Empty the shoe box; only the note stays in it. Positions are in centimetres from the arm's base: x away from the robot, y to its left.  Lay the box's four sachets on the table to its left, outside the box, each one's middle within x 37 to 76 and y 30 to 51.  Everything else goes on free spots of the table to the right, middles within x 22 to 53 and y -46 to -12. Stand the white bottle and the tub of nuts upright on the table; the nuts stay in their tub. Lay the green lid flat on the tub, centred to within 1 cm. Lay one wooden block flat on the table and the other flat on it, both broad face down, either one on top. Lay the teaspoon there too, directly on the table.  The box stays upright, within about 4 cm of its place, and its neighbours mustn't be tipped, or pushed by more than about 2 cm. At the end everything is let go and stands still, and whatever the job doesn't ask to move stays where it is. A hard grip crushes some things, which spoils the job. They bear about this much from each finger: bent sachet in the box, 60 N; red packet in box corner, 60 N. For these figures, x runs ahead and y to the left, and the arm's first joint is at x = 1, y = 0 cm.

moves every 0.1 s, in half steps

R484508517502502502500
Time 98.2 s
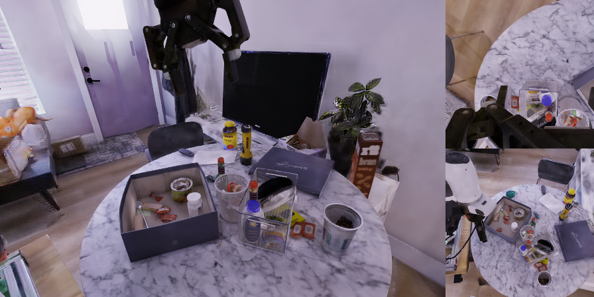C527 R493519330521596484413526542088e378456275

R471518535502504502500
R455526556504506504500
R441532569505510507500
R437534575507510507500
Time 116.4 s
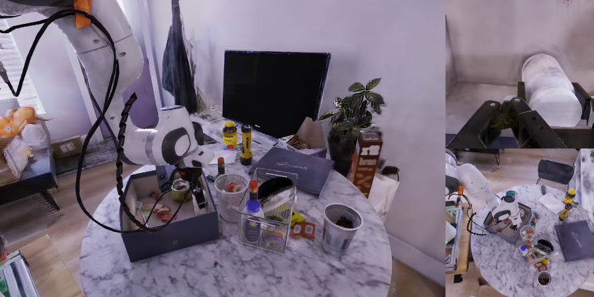C527 R474628400513599503469501595053e426475340

R500498500500500500460
R500498500500500500460
R496474498500500500460
R492450497
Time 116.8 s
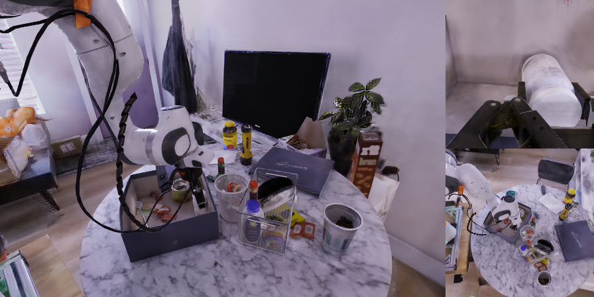C527 R474628400513599504468501595053e426474339

R486402495
R479358490
R477326470
R477358464
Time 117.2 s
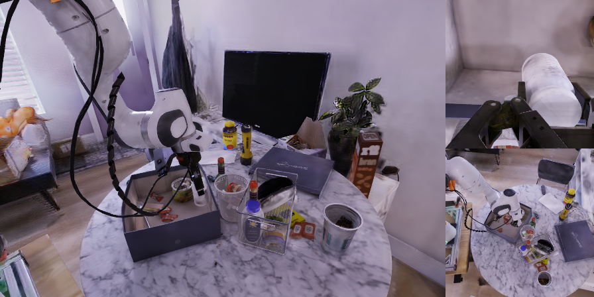C527 R474613402515599504470501595053e421468332

R477358444
R485392422497496506490
R492412409497496506490
R504434396497496506490
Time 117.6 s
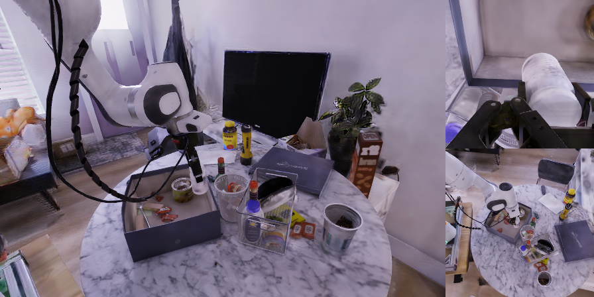C527 R475598395515599504471500596052e413460320

R508450390498496504490
R512466389498496504490
R514474389498494504490
R516482391500494504490
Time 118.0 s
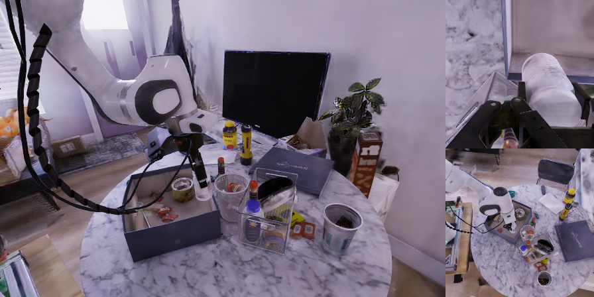C527 R480594381515599503471502596052e410456312

R518488393500494504490
R519492397502496504490
R521496402502496502490
R523502404504494502490
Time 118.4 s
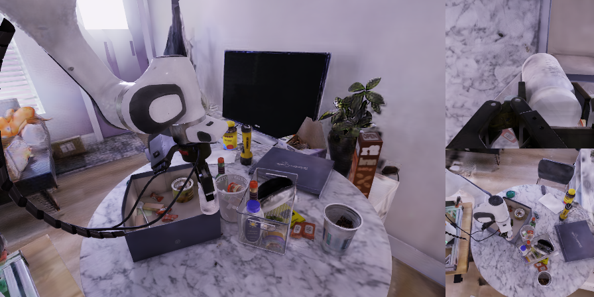C527 R485595367514599502471502596052e410455308

R523506406504494502490
R523510408504494502490
R524512410504494500490
R526514412504494500490
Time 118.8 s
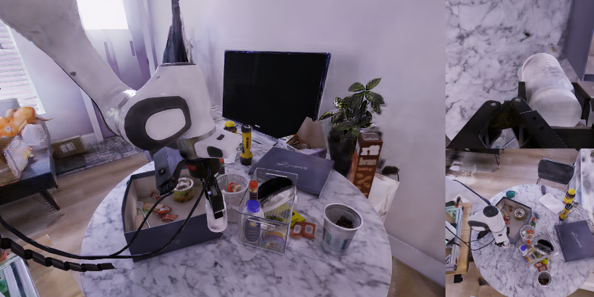C527 R491597354513599502471502596052e411455306

R526518412504494500490
R528524414
R530530416
R532536417
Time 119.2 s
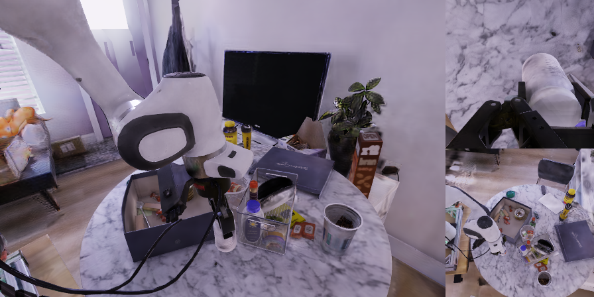C527 R496600341513599503470501595052e413456304

R534540419
R536544419
R535546421
R539548423
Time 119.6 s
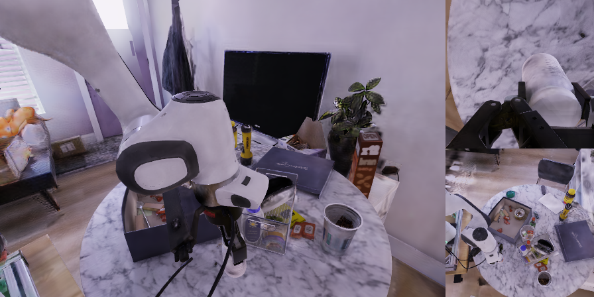C527 R501606329513599503470501596052e419458306

R543550426
R545556430
R542562436
R530548459
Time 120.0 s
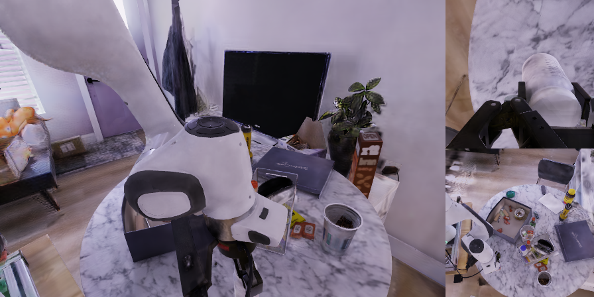C527 R507613318513599503470501595052e427461308

R527550470
R524548480
R522548482
R517538486
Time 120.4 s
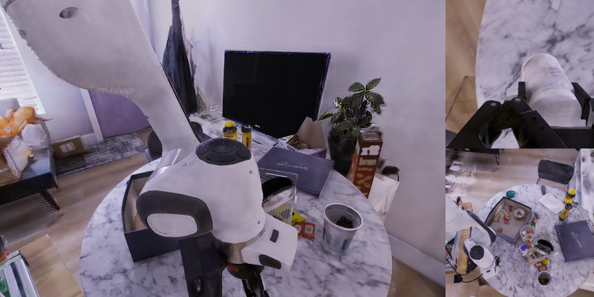C527 R509620314513599503470501595052e435465308

R515536491
R512530497
R510528503
R508524503
